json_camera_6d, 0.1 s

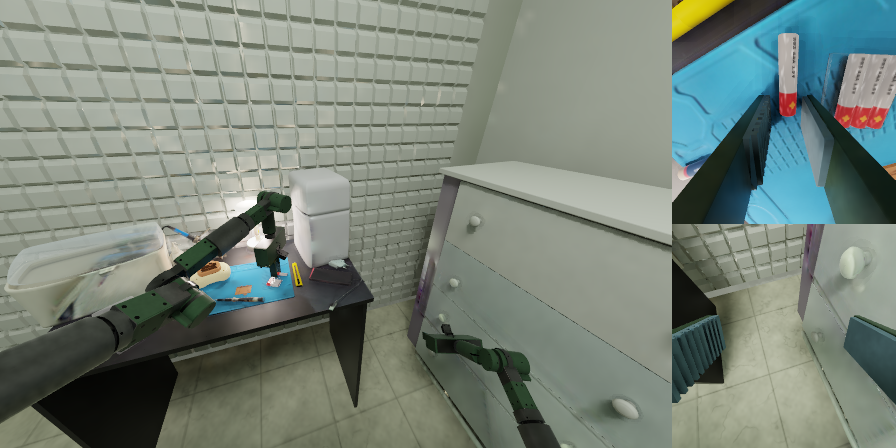R 387 431 838, -3 28 96, 100 4 2, 86. L -222 176 805, 0 89 45, -15 44 -88, 22. Base. Camera 539, 0 -89 -46
{"right": {"position": [0.387, 0.431, 0.838], "rotation": [0.029, -0.960, 0.279, 0.999, 0.038, 0.025], "gripper": 0.086}, "left": {"position": [-0.222, 0.176, 0.805], "rotation": [0.988, 0.073, -0.136, -0.154, 0.443, -0.883], "gripper": 0.022}, "base": [0.000, 0.000, 0.000]}

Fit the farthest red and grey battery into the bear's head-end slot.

{"right": {"position": [0.387, 0.431, 0.838], "rotation": [0.030, -0.960, 0.279, 0.999, 0.038, 0.024], "gripper": 0.086}, "left": {"position": [-0.222, 0.176, 0.805], "rotation": [0.988, 0.074, -0.135, -0.153, 0.443, -0.883], "gripper": 0.017}, "base": [0.000, 0.000, 0.000]}
